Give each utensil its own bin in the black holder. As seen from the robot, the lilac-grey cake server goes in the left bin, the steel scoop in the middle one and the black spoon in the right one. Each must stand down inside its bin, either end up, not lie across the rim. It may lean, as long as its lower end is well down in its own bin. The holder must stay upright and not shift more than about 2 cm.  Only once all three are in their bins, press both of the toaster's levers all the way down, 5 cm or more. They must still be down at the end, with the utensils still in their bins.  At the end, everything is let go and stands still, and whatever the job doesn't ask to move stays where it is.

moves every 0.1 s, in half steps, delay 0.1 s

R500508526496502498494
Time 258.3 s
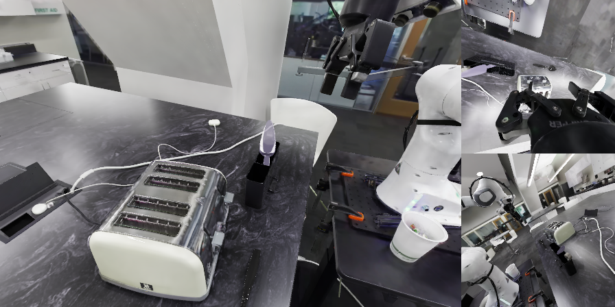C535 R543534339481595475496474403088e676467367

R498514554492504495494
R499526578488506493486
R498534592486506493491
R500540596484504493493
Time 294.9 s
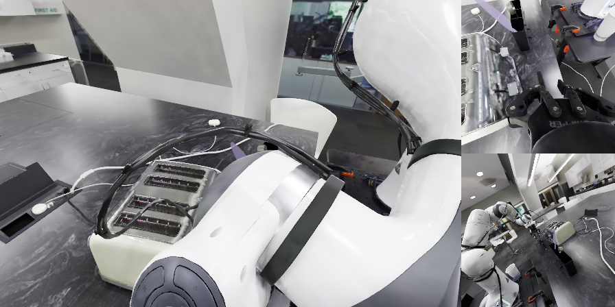C535 R516605307529575559587505451041e577496334

R460544469513478491500
R463544479511482491500
R469540486511486493500
R472528492508490497500
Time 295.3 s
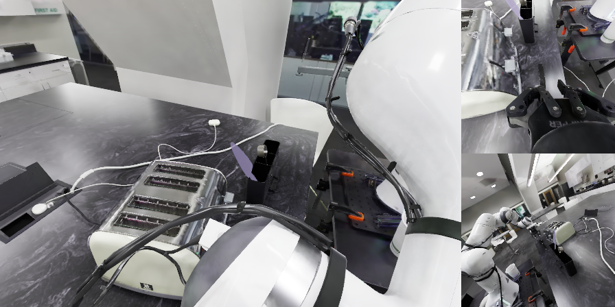C535 R513613301526572565592501462041e575508327

R474520498508492499500
R478512505508494501500
R479508509508496501500
R481508509508496501500
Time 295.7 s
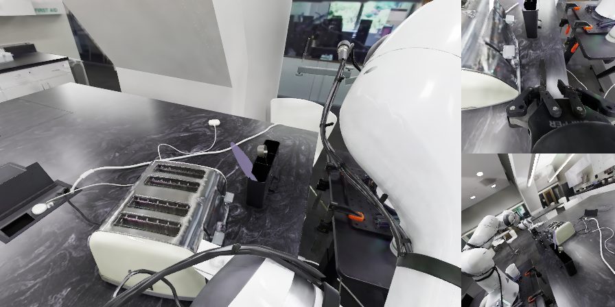C535 R512618299525571566594499466041e574515324

R483508511508496501500
R483508511508496501500
R485508511508496501500
R485502511508498503500
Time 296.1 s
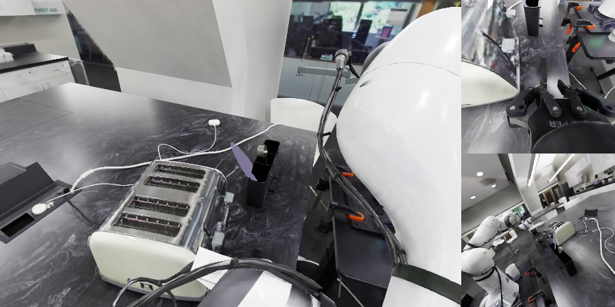C535 R512621299524570567595498468041e573518324

R485496511508498503500
R483492511508500503500
R483488513508500505500
R483488513508500505500
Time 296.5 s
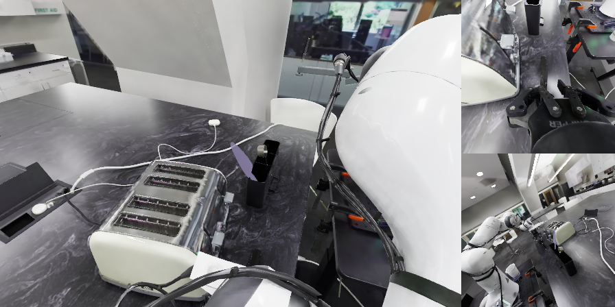C535 R512622298524570567595498469041e573519323

R485490513508500505500
R489492509506500502500
R494496506
hold
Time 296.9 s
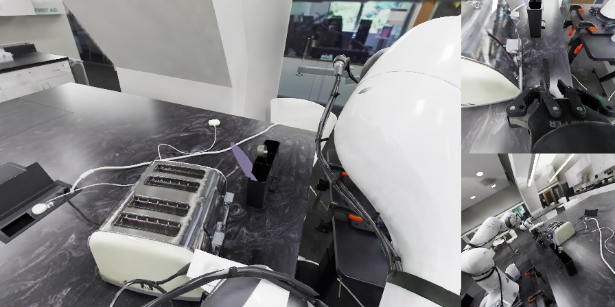C535 R510621300523568569595499469041e573520323

hold
hold
hold
hold
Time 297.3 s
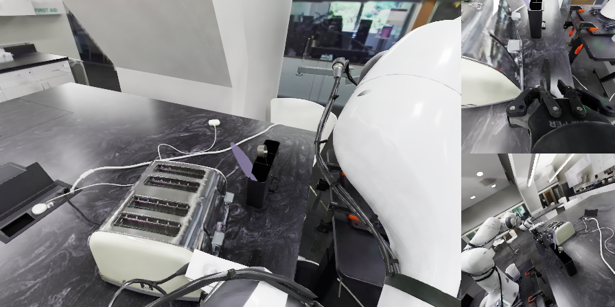C535 R510621300523568570595500469041e573521323

hold
R504518504
R505534508
R507554513500500500495
R505566514498498502495
R503568514
R503564514
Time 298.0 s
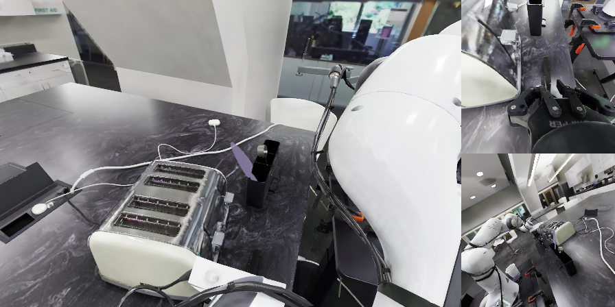C535 R511627301523567571595499470036e572523323

R503540510
R502520506
R500506502498502504494
R498502502498502504494
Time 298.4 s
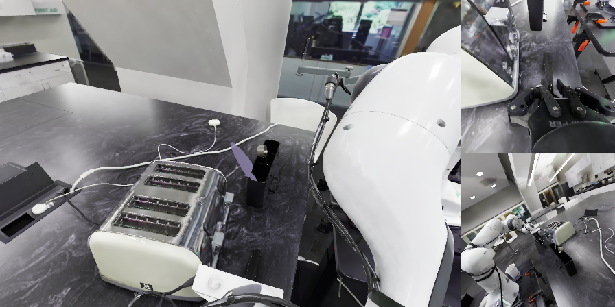C535 R511632303523567571596499471035e572526323

hold
hold
hold
hold
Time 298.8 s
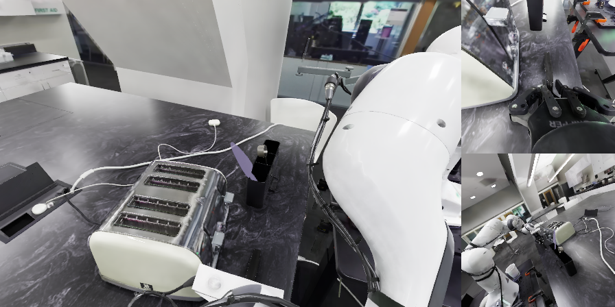C535 R511633302522567571595499470030e572526323

hold
R502500504
R504498504
R504496502
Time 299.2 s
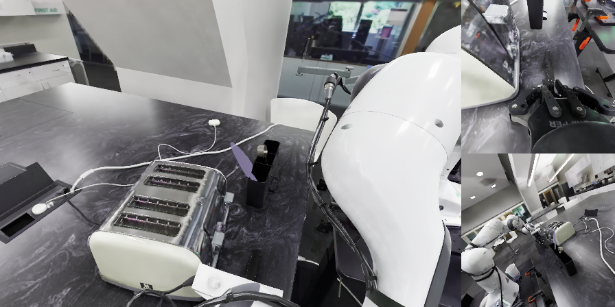C535 R510633302522568570595500470030e572526323

R504494502500500500470
R504494500500500500470
R502496500500500500474
R502500500498500500483
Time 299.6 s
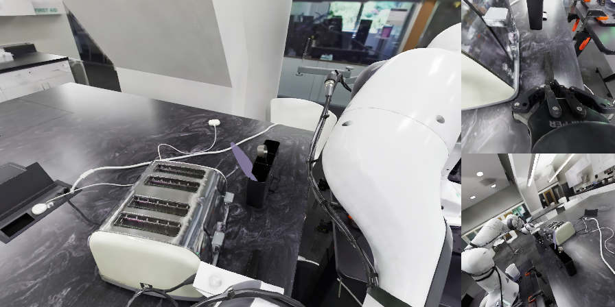C535 R511633303522568570595501470016e572525323

R502502498498500500486
R502502500500500498486
R500502498500500498486
hold
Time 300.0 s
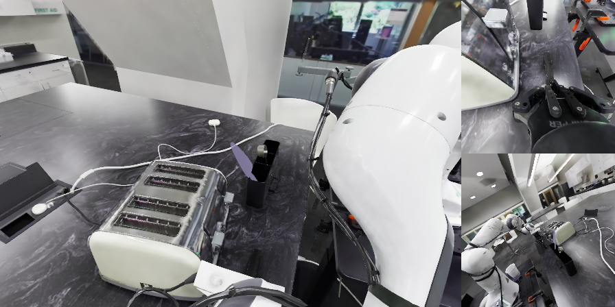C535 R511633303522568570595501470014e572523323

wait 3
R500472498
R500442498
R502398500498506504490
R504360502493514510490
R516358527489522517490
R530370554487530521490
